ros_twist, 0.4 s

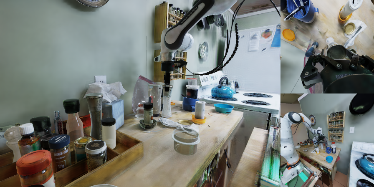R 552 9 159, -1 3 -100, -60 80 3, 87. Camera 79 723 301, 68 -70 -19, -72 -70 0

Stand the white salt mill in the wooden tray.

twist: {linear: {x: 0.000, y: 0.001, z: 0.000}, angular: {x: 0.00, y: -0.01, z: -0.02}}
gripper: {position: 0.047}
